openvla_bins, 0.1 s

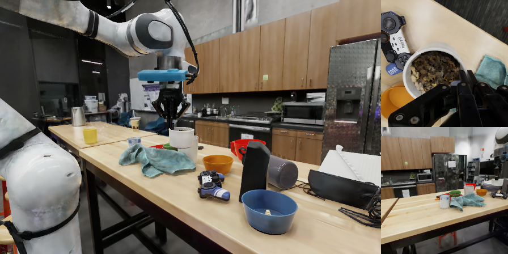R -65 -1 638, -2 99 16, -95 -7 30, 6. Camera 295, -4 -99 -15

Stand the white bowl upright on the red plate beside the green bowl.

120 124 147 128 130 129 0
